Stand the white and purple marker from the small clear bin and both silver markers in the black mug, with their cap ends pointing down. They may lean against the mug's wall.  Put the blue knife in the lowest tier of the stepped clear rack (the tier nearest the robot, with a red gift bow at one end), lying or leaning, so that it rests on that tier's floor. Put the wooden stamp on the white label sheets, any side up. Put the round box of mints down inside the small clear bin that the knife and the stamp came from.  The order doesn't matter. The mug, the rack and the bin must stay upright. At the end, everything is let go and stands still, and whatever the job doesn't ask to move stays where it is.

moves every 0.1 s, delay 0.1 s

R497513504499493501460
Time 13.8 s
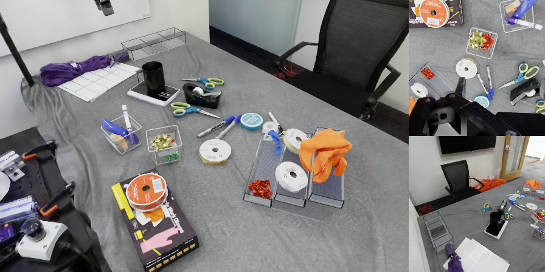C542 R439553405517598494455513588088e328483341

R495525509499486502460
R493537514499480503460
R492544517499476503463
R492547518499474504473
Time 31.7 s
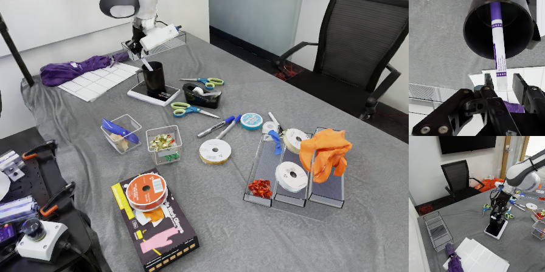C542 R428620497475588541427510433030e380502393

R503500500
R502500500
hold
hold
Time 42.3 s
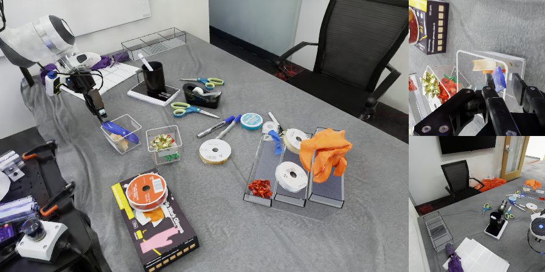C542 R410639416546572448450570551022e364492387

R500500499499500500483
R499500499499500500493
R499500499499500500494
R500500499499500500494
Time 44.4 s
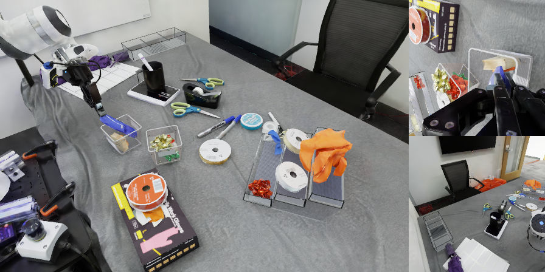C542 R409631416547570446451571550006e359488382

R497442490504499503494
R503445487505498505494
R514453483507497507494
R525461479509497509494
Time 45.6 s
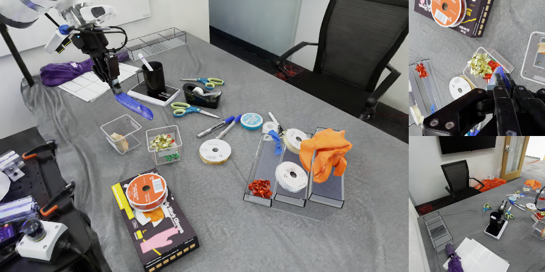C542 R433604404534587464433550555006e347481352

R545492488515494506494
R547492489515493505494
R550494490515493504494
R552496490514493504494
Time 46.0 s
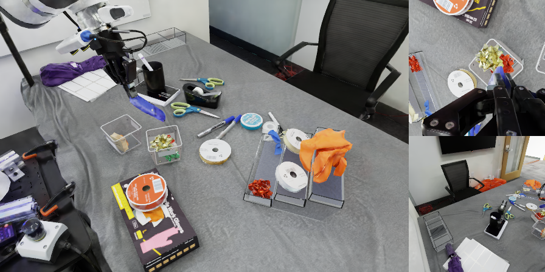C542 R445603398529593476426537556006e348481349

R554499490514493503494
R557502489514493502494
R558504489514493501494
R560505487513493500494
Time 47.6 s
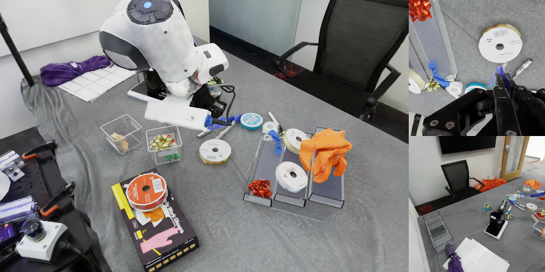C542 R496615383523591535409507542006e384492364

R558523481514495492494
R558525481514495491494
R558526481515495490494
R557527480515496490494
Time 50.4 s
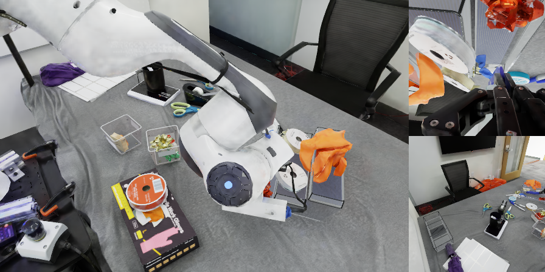C542 R531637371532562571406513531006e417526348

R500500502
hold
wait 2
R498511501498503500494
R498520503497505499494
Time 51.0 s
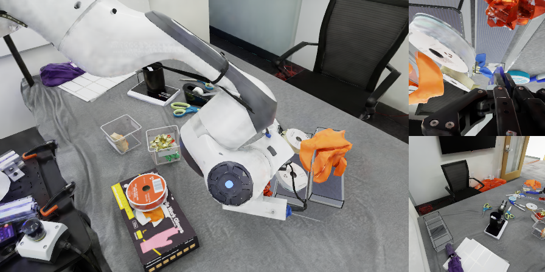C542 R531637372532562572406513531006e417527348

R497521504497504499494
R494523504498503500494
R494521502
R495518500
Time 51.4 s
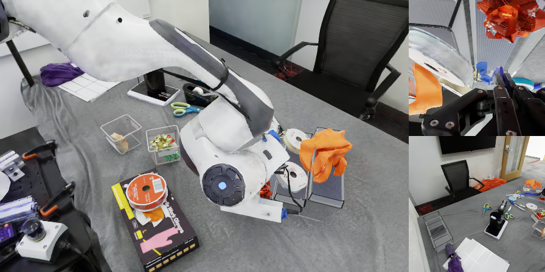C542 R532642373535563570407514534006e418529349

R496515499
R498511499
R499510499
R500509499
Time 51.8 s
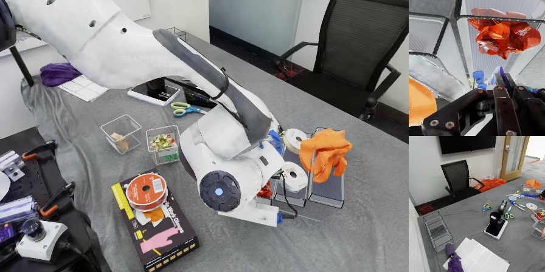C542 R530647373535563569407514534006e419530349

R501510499
R502510499
R502508499
R503505499
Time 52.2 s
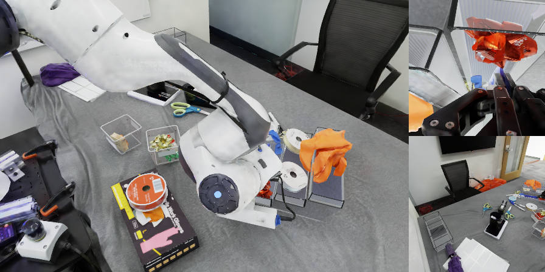C542 R530649373535563569407514534006e419532349

R503503498
R503501498
R503501498
R502501498
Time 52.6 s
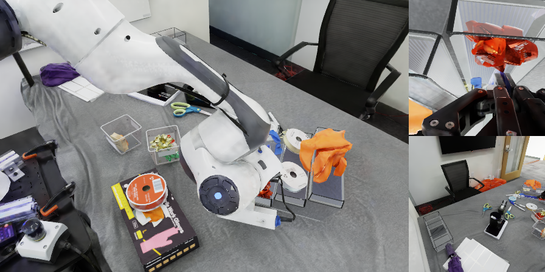C542 R530650373535563569407514534006e420532349

R502501499
hold
hold
hold
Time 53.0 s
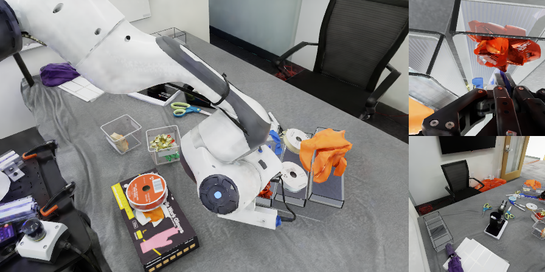C542 R531650373536563569407514535006e420532349

R500501499500500500514
R499501499499500500510
R499501499499500500510
hold
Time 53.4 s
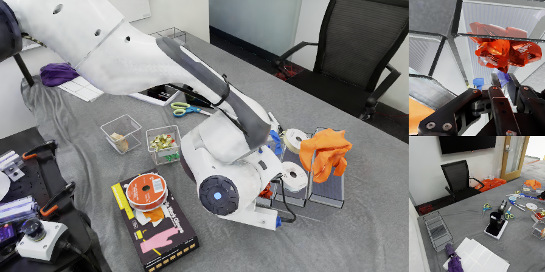C542 R531650373536563569408515535016e420533348

hold
hold
hold
hold
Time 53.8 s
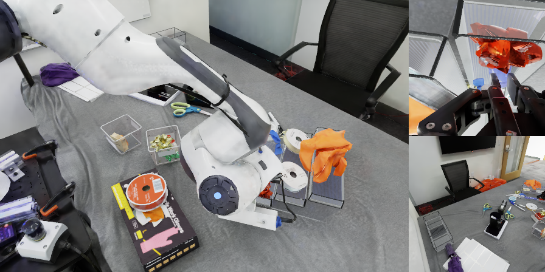C542 R531650372536563568408515535016e420532348

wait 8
R499487501
R499473500
R498459500
R497448500
R491443502499501503519
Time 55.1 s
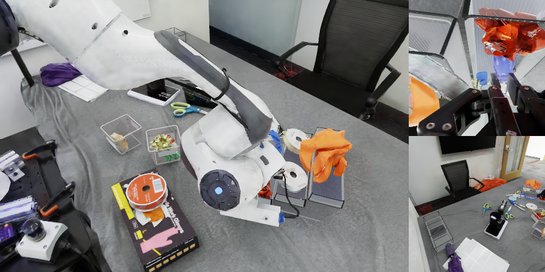C542 R533645373537563568408517535016e419530349

R485443505499502505519
R477449512496504508517
R471456517494506511507
R465465524492509513500
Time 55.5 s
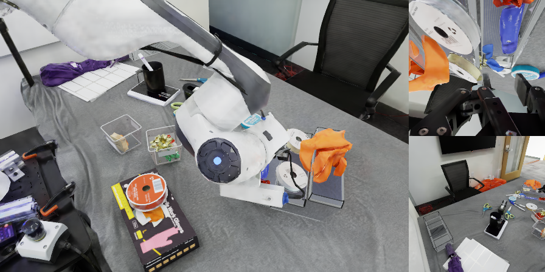C542 R532629376538565566409516537035e413519352

R461470529491510514500
R458475531490512515500
R457478530490512515500
R457481529489513516500
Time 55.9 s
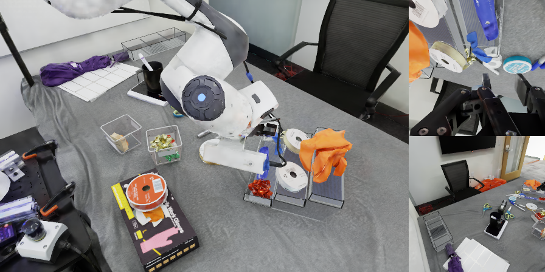C542 R525623385537573557411510544035e406510359

R457484527490514515500
R458489527490514515500
R459493527490514515500
R460499526489514515500
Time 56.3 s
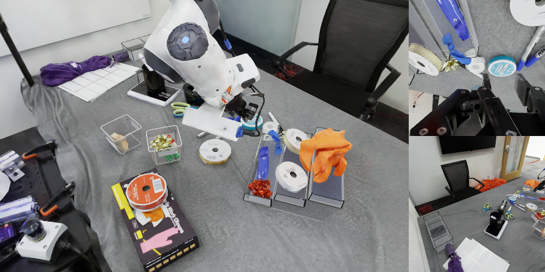C542 R515620397532584545415504553035e397503367

R462504526489515514500
R464511524490515513500
R466516523490515513500
R469522519491514512500
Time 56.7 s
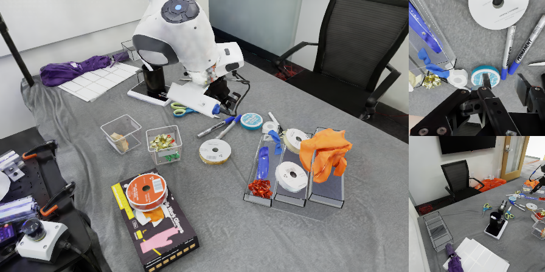C542 R505622408526591532422500563035e392501375

R473526516490513511500
R477533514491512510500
R481537512491512510500
R488529505493509507500
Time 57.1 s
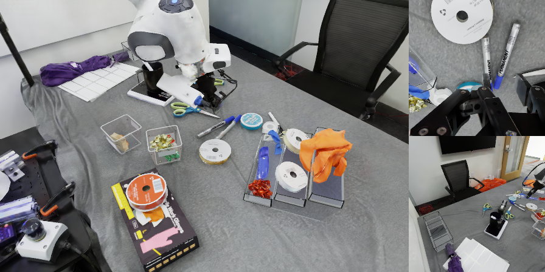C542 R496629416519596522429498570035e389502382

R492528503493508506500
R496524502494507505500
R499523502495507505500
R501518501495506504500
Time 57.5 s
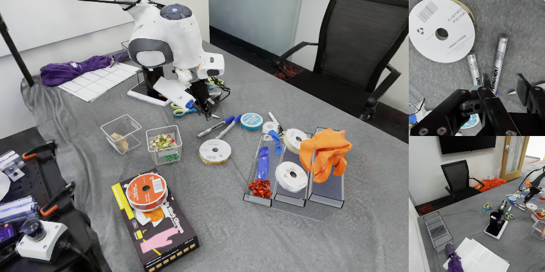C542 R491638419515597517433498574035e390506387

R502516500496505504500
R502514499496505503500
R502513499496504503500
R501512499496504503500
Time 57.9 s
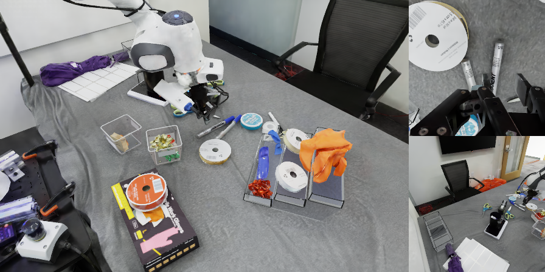C542 R489643421513598514435498576035e391509390

R502511499496504503500
R502510498497504503500
R502510498497504503500
R502509497497504503500
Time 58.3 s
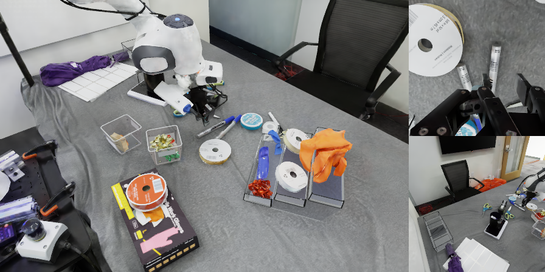C542 R489646422513598513436498577035e392510392

R502507497497503503500
R503504497497503503500
R503502496497503502500
R503501496498503502500
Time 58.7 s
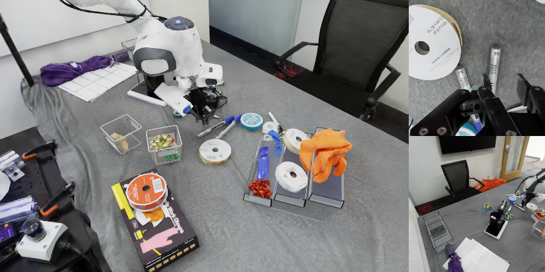C542 R489647422512599512436498577035e392512393

R503501495498503502500
R502501496498502502500
R501501497499501502500
hold
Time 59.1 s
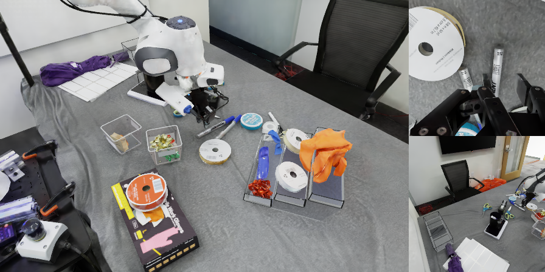C542 R489647421511599510438499579035e392512393

hold
hold
hold
hold
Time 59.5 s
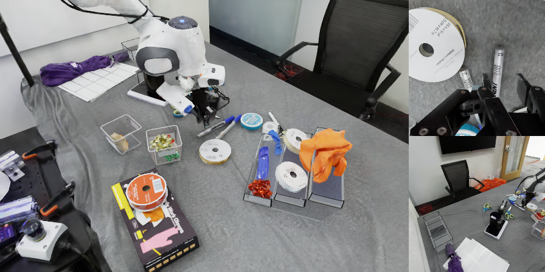C542 R489648421511599510438499579035e393513393

R500509502500501500500
R500517503
R501519504
R502521505
R504519506
R505517506
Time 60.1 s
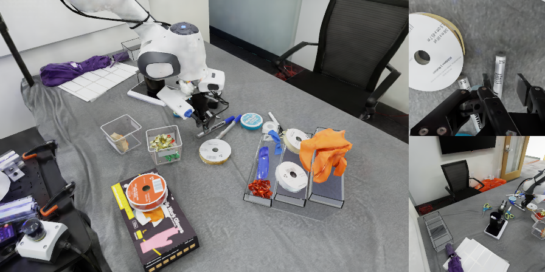C542 R488653421509599508438499579035e394515395

R506514506503501498500
R506510505503502498500
R507509505503502497500
R507509505503502497500
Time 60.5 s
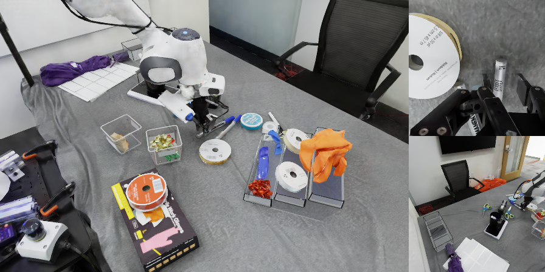C542 R488656421508599507438500578035e395518396

R507510506504502497500
R506510505504502497500
R506508505504502497500
R506505504504502497500
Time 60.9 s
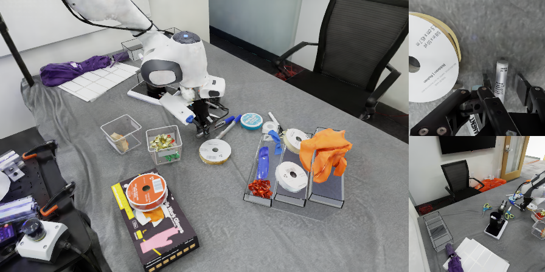C542 R489659421509599507438500579035e396520396

R506502505504501497500
R506501505504501498500
R505501505504501498500
R505501504504501498500
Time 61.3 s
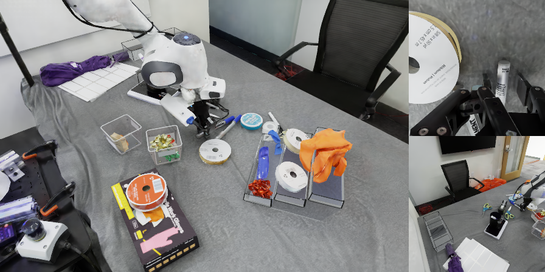C542 R489659422509599507438500579035e397520396

R504501503503501498500
R502501501
hold
hold
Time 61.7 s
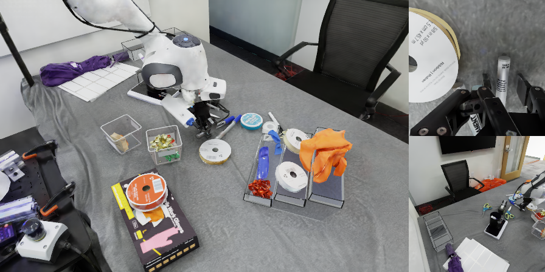C542 R490660423510599510440498580035e398520396

hold
hold
hold
R499500500500500500465
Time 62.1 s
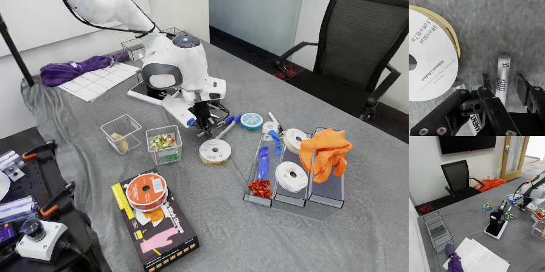C542 R490660423511599510439498579035e398520395

R499500500500500500465
R498501500500500500467
R497501500500500501477
R497501500500500501488
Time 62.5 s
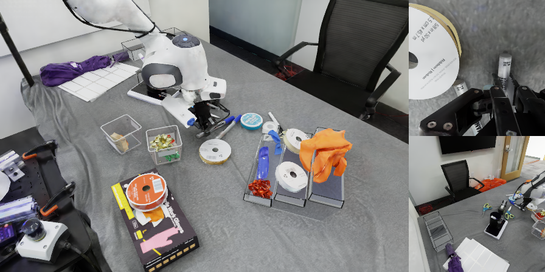C542 R491659423511599510439499579012e398520395

R497501500500500501488
R497501500500500501488
R497501500
R497501500
R497501500
R497501500
R497501500
R497501500
R497501500
R497501500
R497501500
R497501500
R497501500
R497501500
R497501500
R497501500
R497501500
R497501500
R497501500
R497488500
R497474500
R493462506499502503490
R490450510499504505490
R486445516498508507490
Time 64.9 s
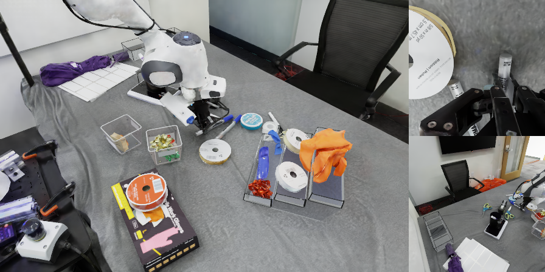C542 R489657424508599511439496579012e397519395

R483445521498511510490
R481449523497513511490
R482453524497513512490
R485456524496514511490
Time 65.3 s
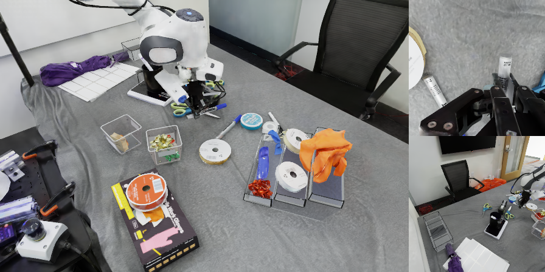C542 R481645432497599512447488584012e391513395

R487458523496514511490
R488459523495514512490
R488459523495514512490
R489459524495514512490
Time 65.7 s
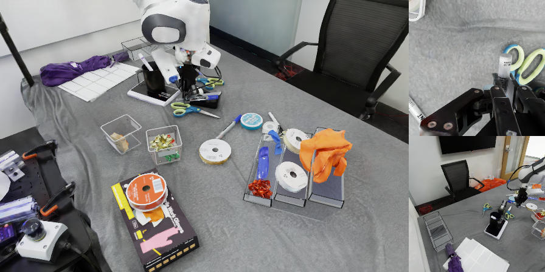C542 R473636442482598513460481590012e389510395

R488459524495514511490
R488460526495515511490
R487461528495515512490
R486461531496515513490
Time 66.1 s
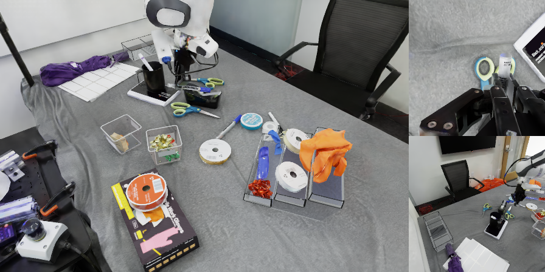C542 R465628450470594513474479594012e388510395

R486462532497516513490
R487464533497516513490
R488467533497516513490
R488469533497516514490
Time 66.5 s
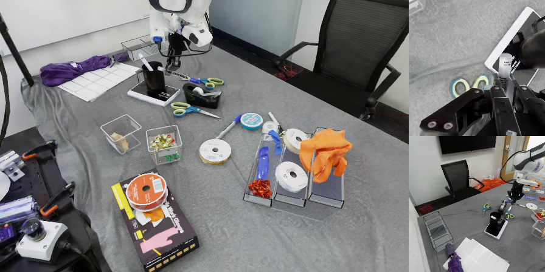C542 R457618460458589516489477597012e388511396

R489471533496517514490
R489472533496517514490
R489473534496516514490
R488474534496516515490
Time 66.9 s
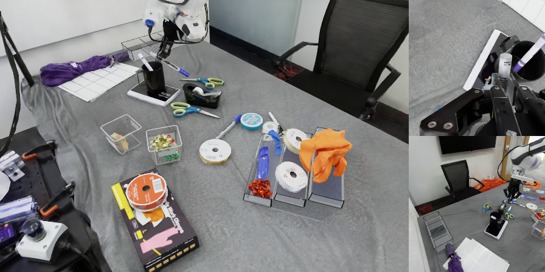C542 R449610470447582522506478597012e389512396

R488474535496516515490
R487476535496517516490
R487477535496517516490
R486478535495517516490
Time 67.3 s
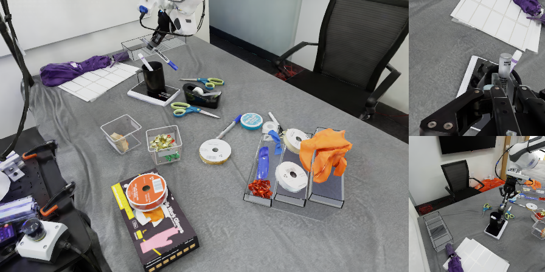C542 R440604481437572530523481595012e390513397

R485479535495516516490
R493484524495512512490
R494487522496511511490
R495489520496511510490
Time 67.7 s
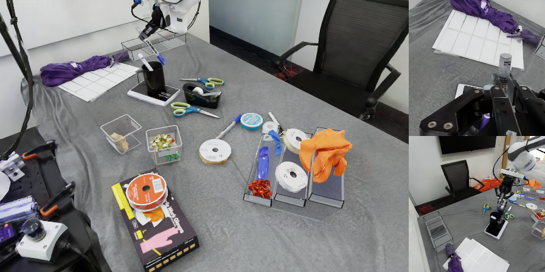C542 R433599490431562537537486592012e390514398

R495489520496511510490
R498492515495509508490
R498494513495508507490
R500495511496508506490
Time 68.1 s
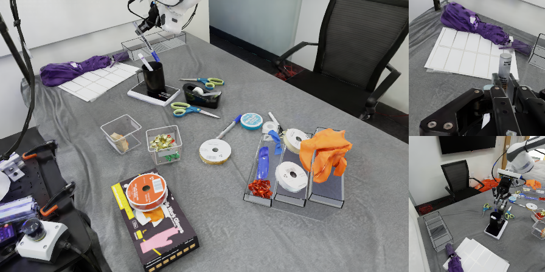C542 R429597496429556542545491589012e390515398

R500496510496507506490
R501497509496507505490
R502497508496507504490
R502497508496507504490
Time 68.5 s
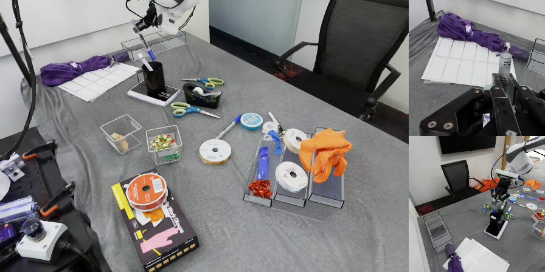C542 R427596499427552544549494587012e390515399

R502497508496507504490
R503498507496507503490
R505499505496506502490
R507500503496505501490
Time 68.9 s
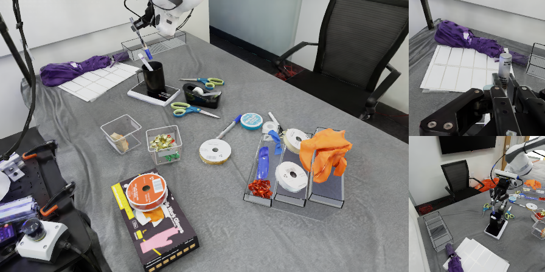C542 R425595501426549546551496586012e390515399

R509500502496505500490
R509500501496505500490
R509500501496505499490
R509500501496504499490
R507499501496503499490
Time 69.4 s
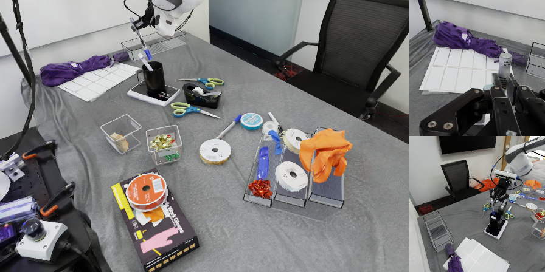C542 R425596502427549547553497585012e390516399

R505499500497502499490
R503498500
R502498500
R501498499
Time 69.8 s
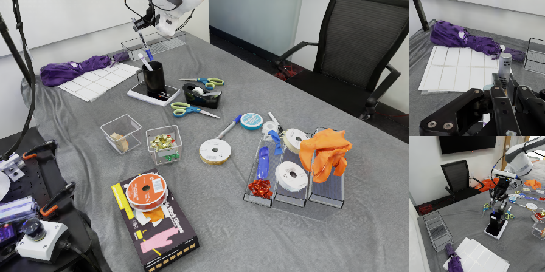C542 R427596502428550548555500583012e390515399

R500498499
hold
R500501498
R499502498
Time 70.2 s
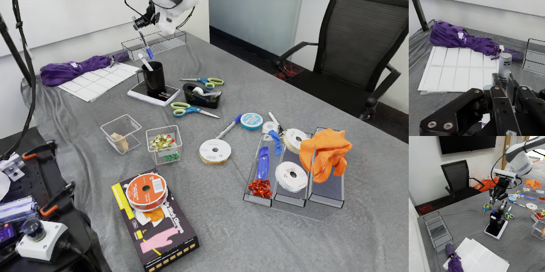C542 R427595502428551548555499583012e390515399

R499502498
hold
hold
hold
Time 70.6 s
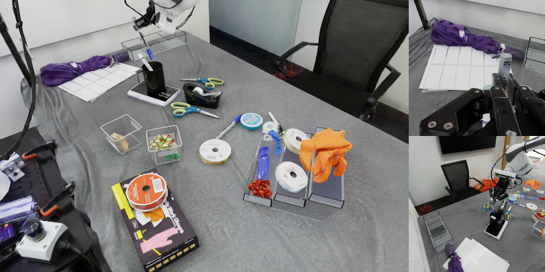C542 R427595502428551547555499584012e391516399

hold
R505511498501499502490
R511522496503499503490
R513534495503499504490
R514541496503498503490
R511534499504498503490
R508529503504498502490
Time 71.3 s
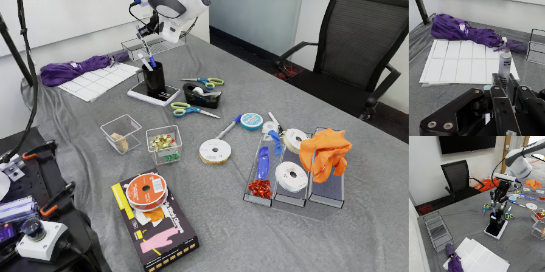C542 R429604499428551547555502583012e393519400

R506523504505498502490
R505519505505498501490
R504519504505498501490
R503518504504499501490
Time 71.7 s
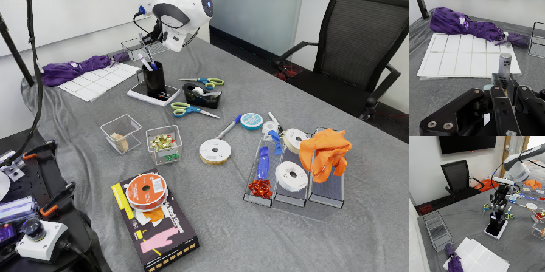C542 R431610499427550546554502584012e395523401

R504516504504499501490
R505514504504499501490
R506513504505500500490
R506513504505500500490
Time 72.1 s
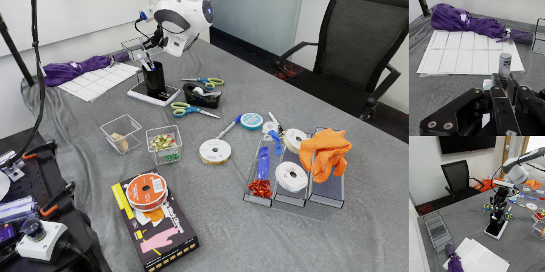C542 R430614499426550546554502584012e396526402

R506511504505500500490
R506508505505500501490
R506506505504500501490
R506504505504500500490
